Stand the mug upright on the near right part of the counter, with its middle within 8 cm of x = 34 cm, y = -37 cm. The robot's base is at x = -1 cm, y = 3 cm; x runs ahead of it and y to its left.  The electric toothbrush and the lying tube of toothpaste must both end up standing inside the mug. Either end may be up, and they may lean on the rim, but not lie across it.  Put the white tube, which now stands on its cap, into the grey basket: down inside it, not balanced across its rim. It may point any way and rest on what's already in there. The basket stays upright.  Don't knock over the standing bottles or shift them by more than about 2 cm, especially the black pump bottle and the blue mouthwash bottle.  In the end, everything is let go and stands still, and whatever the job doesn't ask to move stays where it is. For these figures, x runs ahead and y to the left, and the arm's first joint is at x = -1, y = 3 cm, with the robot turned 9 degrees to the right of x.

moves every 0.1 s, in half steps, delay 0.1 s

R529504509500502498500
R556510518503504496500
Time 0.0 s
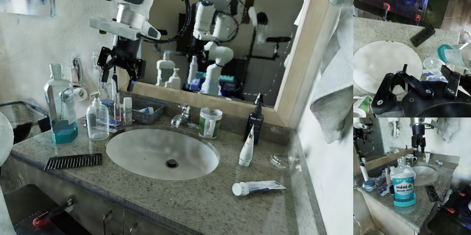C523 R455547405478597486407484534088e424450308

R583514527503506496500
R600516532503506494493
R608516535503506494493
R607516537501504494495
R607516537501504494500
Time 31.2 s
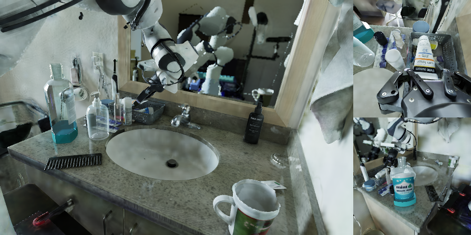C523 R461581472437575520532501595060e457481359

R500520510502502502518
R500518510502502502518
R501518508502502502518
R503516509500502502511
R505514507
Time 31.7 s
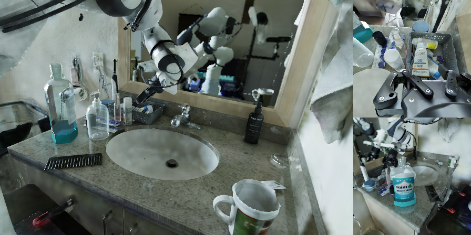C523 R461582472437575521532500595077e457482359

R505510507
R505504507
R505500505
R504498503
R504496501
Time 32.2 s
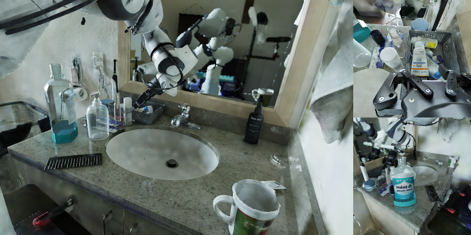C523 R461584473437574521532500595078e458483360

R502498498
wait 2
R499500496
R499500496
R499500496
R499500496
R499500496
R499500496
R499500496
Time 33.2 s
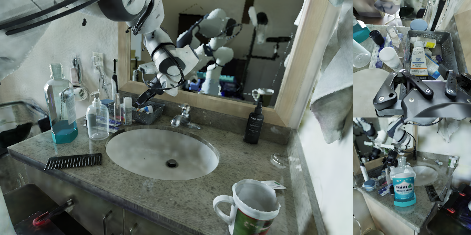C523 R462583474436574522533500595078e458483360

R499500496
R499500496
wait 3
R500468498500514500492
R500436500502528500492
R491414505504540501489
R479402504506546501494
R457412505504550501494
R440428506504550501500
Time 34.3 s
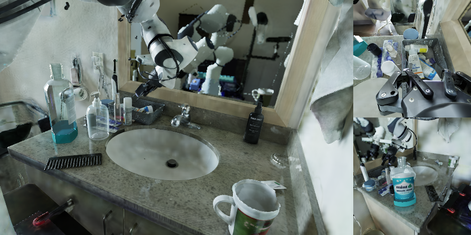C523 R460571477440572535551501586063e453475355

R427448512502550498500
R418462514500550498500
R440476506500538498500
R446480505500538498500
R459480505502536498500
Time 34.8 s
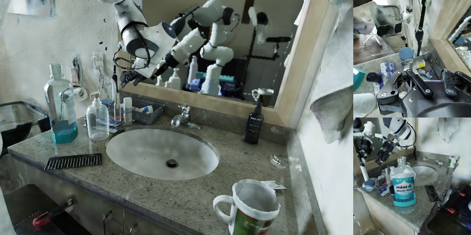C523 R446563483450572549570501571062e444467349

R460480507502536498500
R471484501502526498500
R476484498502524498500
R484484499502522498500
R486484500502522498500
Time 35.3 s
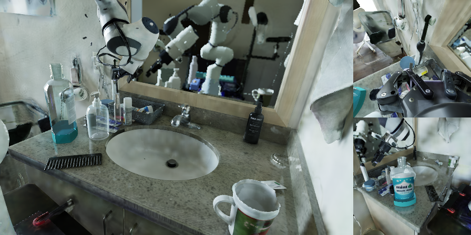C523 R438561485457571556580501560062e438464348

R486486500502520498500
R486488498502518498500
R489488496502516498500
R490488496502516498500
R490488496502516498500
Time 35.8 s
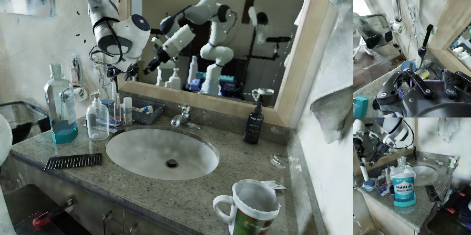C523 R435559487461571559584501554062e436463347

R493490495502514498500
R497492491502512498500
R504494489500510498500
R506494489500508498500
R508494489500508498500
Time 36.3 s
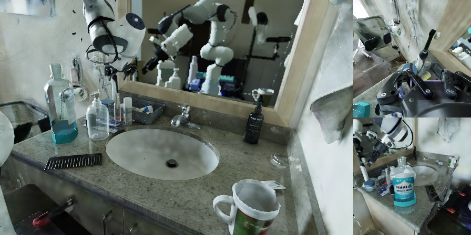C523 R433558488463571560586501551062e435463347

R508494489502506498500
R506496489
R504496490
R503498494
hold
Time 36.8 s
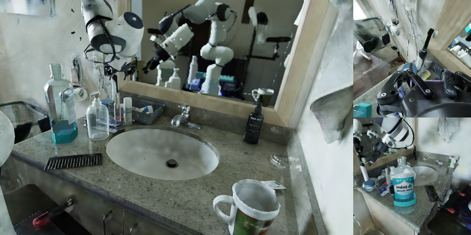C523 R434558487465571562588501548062e434462346

hold
hold
hold
hold
hold
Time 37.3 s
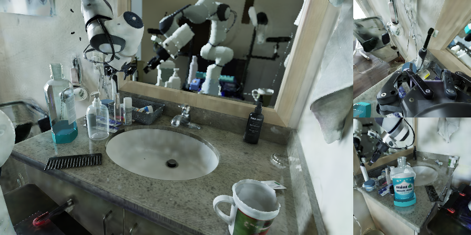C523 R434557486465570562587500549062e434462346

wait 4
R492514521
R487528538
R481534553
R481536564
R483532564
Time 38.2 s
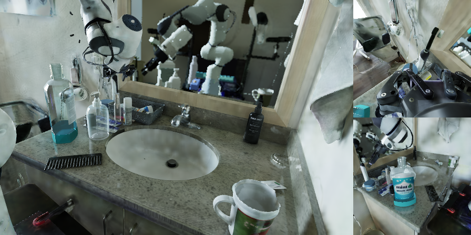C523 R431561490465570561587501549062e434464349

R485526562
R491518553
R494514548
R497510538
R500506533
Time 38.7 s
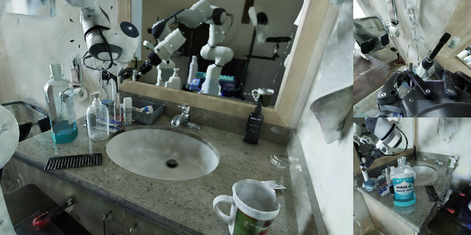C523 R427565497464570562587500550062e434469355

R504504525498504500460
R505502519498504500460
R505500515498504500460
R506500513498504500460
R506500513498504500464
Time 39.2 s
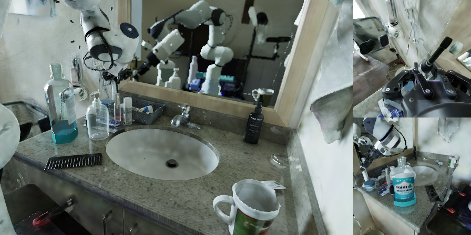C523 R427565498465570562587500550027e434470357

R504502511498504500474
R503502509498502500475
R501502506500502500475
hold
hold
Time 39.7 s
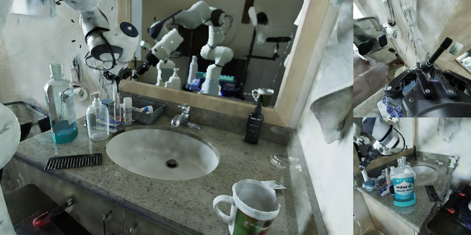C523 R428565500466571562588500548026e434471358

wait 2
R498482498
R498462498
R498414498
R499368496
R495380491
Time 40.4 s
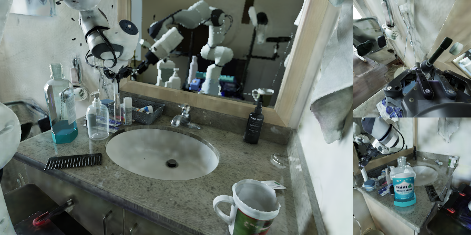C523 R429560502467571563588499547026e434470357

R493412483
R494454479
R494484479496496501490
R496494479494496501490
R496494479496496501490
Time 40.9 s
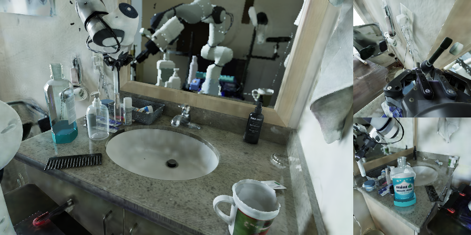C523 R428549502467570563588499547026e432467353

R495490481
R497488485
R496490487
R499494492
R501498496
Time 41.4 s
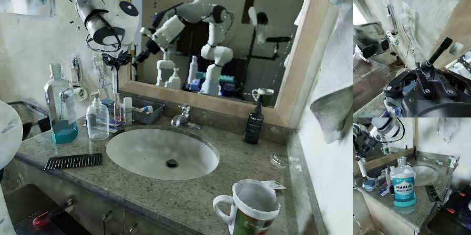C523 R428548500466571562587500548026e432466352

hold
hold
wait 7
R518468481500484500490
R534436455500466500490
R552408432502452498490
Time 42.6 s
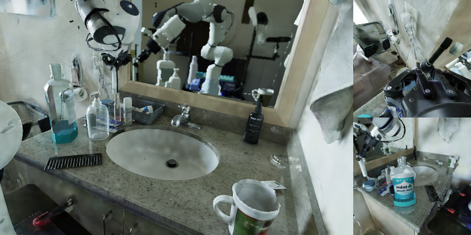C523 R428547497462571559585502553026e433464349

R565392416505446497490
R564410412505448495490
R556436414503452494490
R546460421503456494490
R544480424503458494490
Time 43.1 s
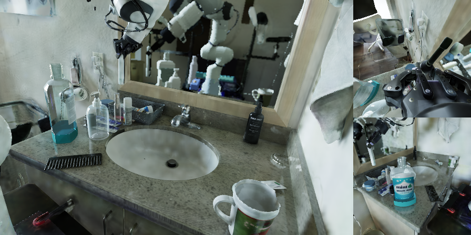C523 R440531481445570546565502576026e438460341

R548488425503460494490
R552492424503460494490
R540494446503470494490
R540494446503470494490
R541496440503468494490
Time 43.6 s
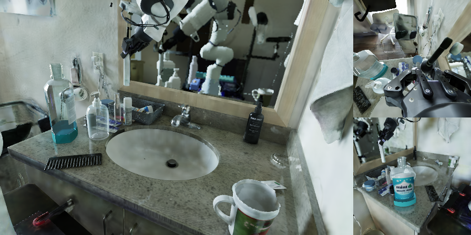C523 R449529468437570534548501588026e441459338

R549498429503462494490
R542498448503472494490
R546500447503470494490
R546502443503466494490
R551502438503462496490
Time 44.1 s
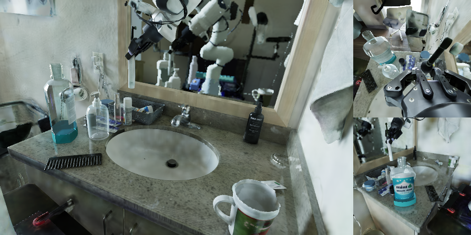C523 R456528455433571522531500595026e444460337

R558504433503460496490
R564504434505458497490
R562506438505460497490
R562506438503458496490
R562506438503456496490
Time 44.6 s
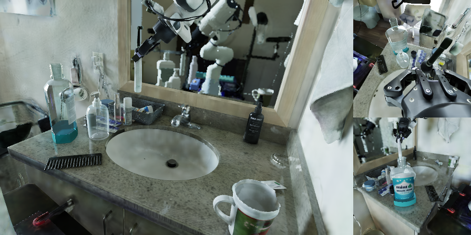C523 R465528439430571506508499600026e448461337

R559506443503458496490
R561506442503458496490
R563506440502458498490
R561506444504460499490
R563506442504458499490
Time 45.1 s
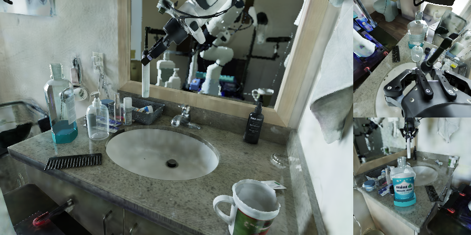C523 R474528425431571489483499599026e453464339

R564506438505456497490
R559504443503458496490
R561504444502458498490
R563504440504458499490
R561504444504460499490
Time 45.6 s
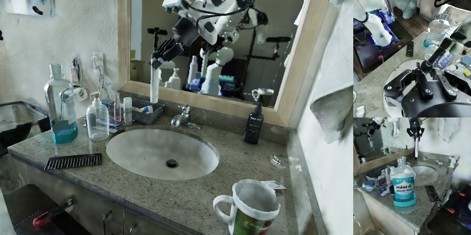C523 R484528411436572472460499592026e456466340

R563504440504458499490
R564504436504456499490
R561504442504458499490
R561504440504458499490
R564504436504458499490
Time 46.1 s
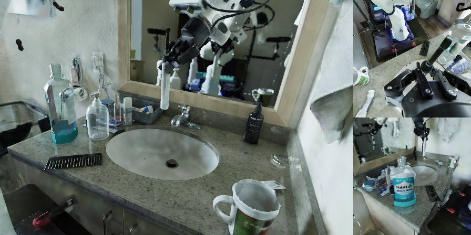C523 R494528398445572459439499580026e457466340

R560502437502458498490
R558500433502458500490
R557498429504458501490
R556498426504458501490
R554498422504458499490
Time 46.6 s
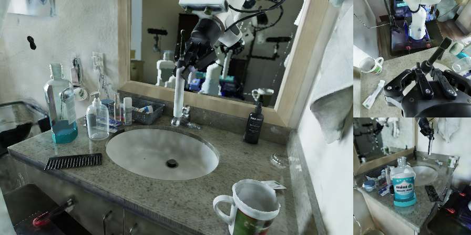C523 R505528384456572447423499563026e457466338

R555500420504456499490
R557504421507456497490
R557508421507456497490
R559508419507454497490
R559508417507454497490
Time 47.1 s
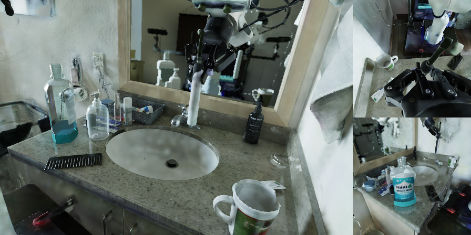C523 R515527369468572438410499545026e454462333

R543508441506464499490
R543508441504464499490
R548510435505460497490
R557512427505456497490
R545510441505464497490
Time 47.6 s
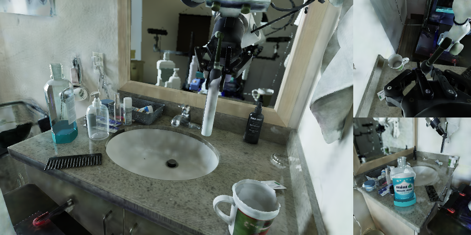C523 R524528356481572434404499527026e450458328

R545510439506464499490
R549510438504460499490
R559510429505456497490
R546510445505462497490
R546512443504460499490
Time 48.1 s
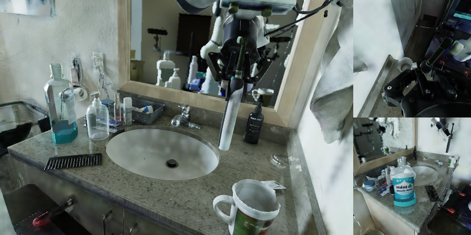C523 R533530344492573432401499510026e445455322

R549512442504456499490
R553514438504454499490
R543512453504462499490
R536510460502466498490
R534508469502468498490
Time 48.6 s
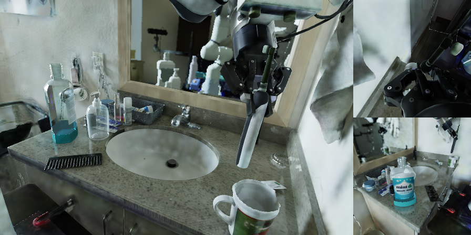C523 R540532332503574432400499493026e440453316

R533506475503468496490
R530506479502470498490
R527504482502472498490
R525502486502476498490
R524500490502476498490
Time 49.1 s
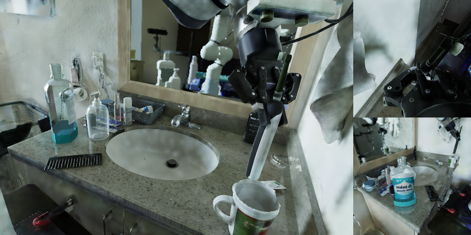C523 R544534327510574433401499484026e438452313

R524500492502478498490
R523500494502478498490
R523500494502478498490
R520500500502480498490
R516498503502482498490
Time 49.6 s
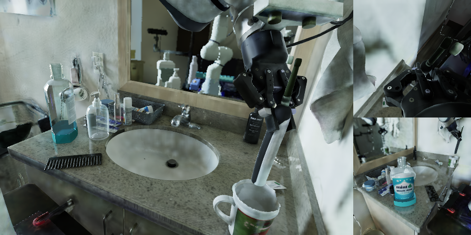C523 R546534324513574434402499479026e436451312

R515496507500484498490
R515496509500486498490
R514496511500486498490
R514496511502486498490
R511496508502488498490
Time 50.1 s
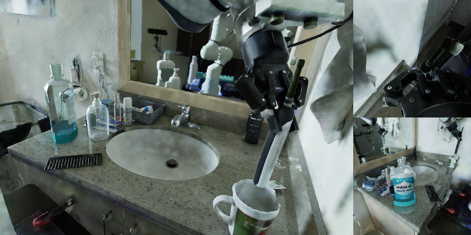C523 R547534324516574435403499476026e436451311

R505496505500492498490
hold
hold
hold
hold
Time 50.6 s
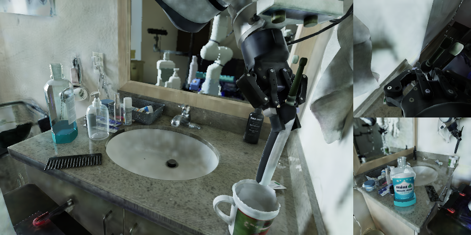C523 R547534324519574436404500472026e434451310

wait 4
R503522496507490497490
R503544494511480494490
R498570486518478491490
R492586478522480492490
R488572478519486493490
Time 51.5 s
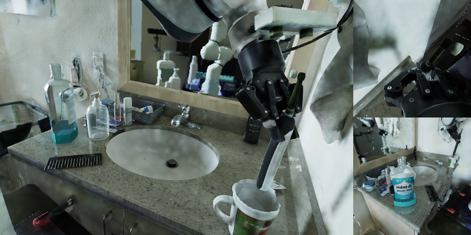C523 R549543325528577443407506463026e432451308

R486574477521492496490
R487570481521498496490
R491568484521502496490
R492548486517504495490
R494540489515504495490
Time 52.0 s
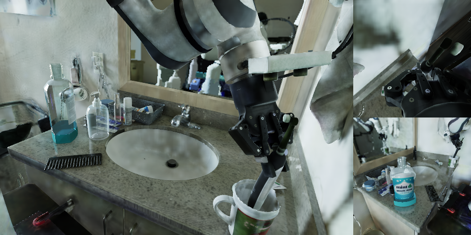C523 R548556322531583454409511459026e430450305

R497534491513504494490
R497532491511504494490
R498528489511506496490
R497524491509506495490
R499522492509506497490
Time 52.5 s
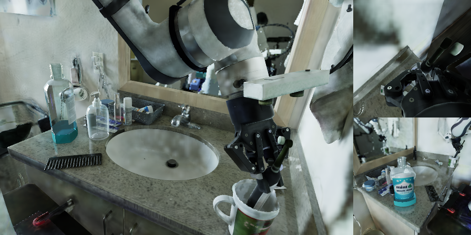C523 R547562321533585459410515460026e430450304

R501520492509506497490
R503520492507506497490
R504522490507506497490
R505518493507506497490
R505512493505506497527
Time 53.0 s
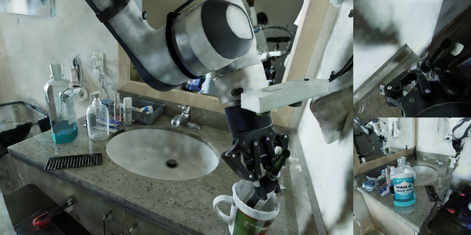C523 R546565320533587462410517460026e430450304

R505508495503506496527
R507506495502506498527
R505506495502506498517
R505506495502506498508
R505506497
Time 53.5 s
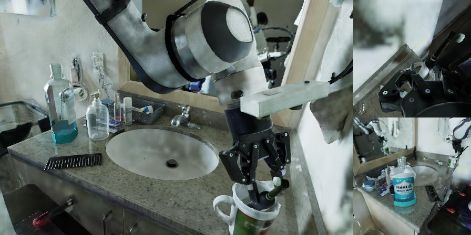C523 R547566320533587463410518461053e431450304

R502506498
R502504500
hold
hold
hold
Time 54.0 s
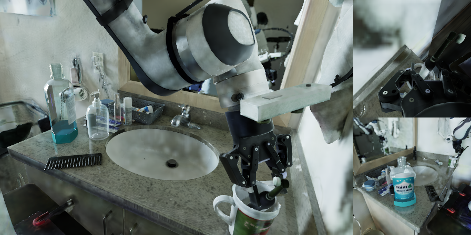C523 R547567319533587463409519463053e431451304

hold
hold
hold
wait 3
R488464524
R475428548
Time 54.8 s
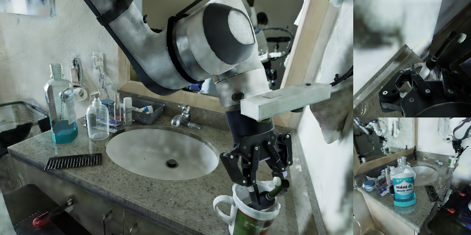C523 R547566320534587463409519462053e430450304

R468422567507514497500
R462428577515526495500
R466458565524536492500
R473488550526542492500
R481510537526544492500
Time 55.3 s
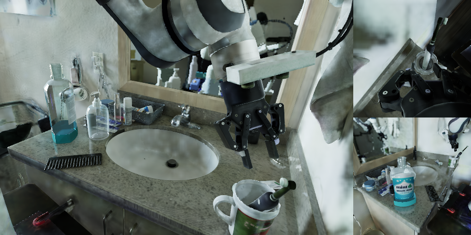C523 R545556333534588467407528477053e427450303

R486522534526544492500
R491528537528544491500
R495532540530544491500
R497534538530544491500
R497536538530544491500
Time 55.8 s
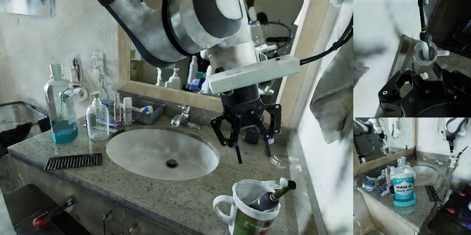C523 R544559338533590472407536506053e428450304

R498536536530544489500
R496536536530544489500
R494536533530544489500
R493536531530544491500
R493536529530544491500
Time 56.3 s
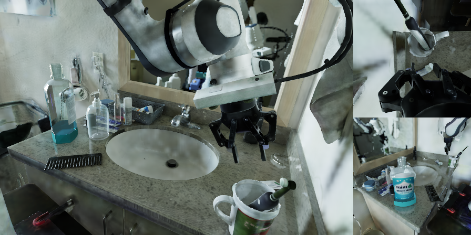C523 R546565346534592480418540540053e432451307

R493534529530544491500
R495536528530546489500
R495536528530546489500
R496536526530544489500
R498536524528544489500
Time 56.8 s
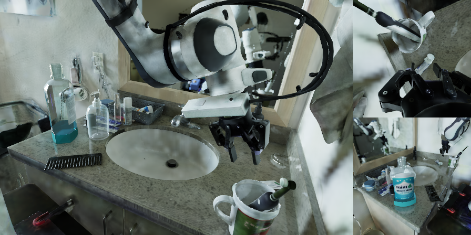C523 R547570353537592488436535569053e436451309

R498534522526540490500
R497530520522536492500
R497526516520530491500
R497518508513520494500
R495516503511516496500
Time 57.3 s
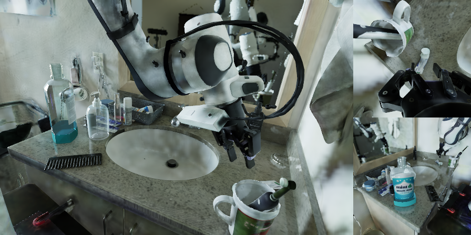C523 R547575358541591492455527585053e439452312

R495514503511516496500
R495516505511518496500
R495518505511518496500
R495518505511518496500
R496514501507512497500
